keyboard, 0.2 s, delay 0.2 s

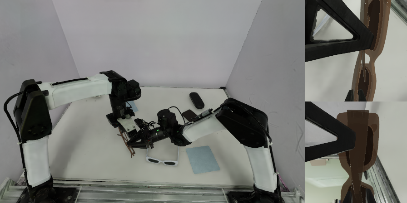R -84 546 351, -94 18 -28, 15 98 15, 15. L -123 527 410, 4 99 -11, -81 -4 -58, 6. Camera 674, 1 66 75, 100 -2 0

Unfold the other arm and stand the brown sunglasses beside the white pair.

R> x6 L> x6
